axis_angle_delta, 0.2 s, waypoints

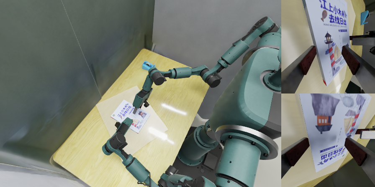R 453 103 45, 8 49 -87, -1 87 49, 65. L 451 217 43, 14 -69 -71, -16 -72 67, 46. Camera 210 464 967, 27 -44 -86, -86 -51 0

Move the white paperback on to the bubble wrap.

right position: -0.1 0.3 0.0; rotation: 0.97 0.21 -0.11 0.5; gripper: 6.2
left position: 0.1 -0.3 -0.1; rotation: -0.96 -0.05 -0.28 1.4; gripper: 4.5
